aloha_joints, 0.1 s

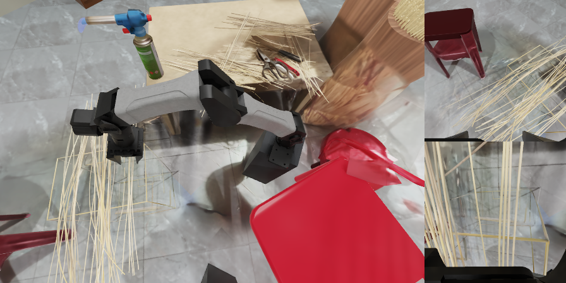R joints 28 146 131 -61 -1 87, 463 -6 32, 21 13 -97, -83 -50 -25, 50. L joints -1 72 72 -41 0 1, 338 299 240, 76 -1 -65, -3 -100 -1, 74. Camera 141 29 608, 15 -35 -93, -91 -41 0
[-0.018, 1.257, 1.261, -0.719, 0.003, 0.010, 0.99, 0.485, 2.541, 2.290, -1.066, -0.016, 1.520, 0.67]

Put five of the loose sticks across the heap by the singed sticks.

[-0.018, 1.257, 1.261, -0.719, 0.003, 0.010, 0.99, 0.484, 2.538, 2.282, -1.058, -0.024, 1.521, 0.67]
